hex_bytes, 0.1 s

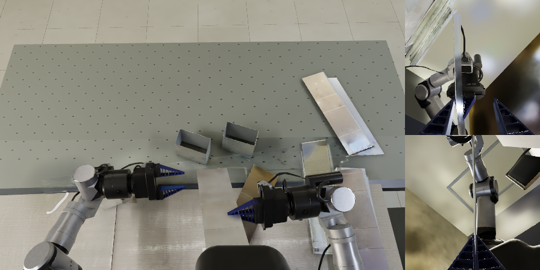R 73 890 222, -100 0 -10, 6 77 -64, 2. L -65 967 342, 100 0 10, -6 -76 64, 47. Camera 1174, 0 89 46, 100 0 0

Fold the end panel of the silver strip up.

800800800800800800FFF8037B086C7FC80E849A35
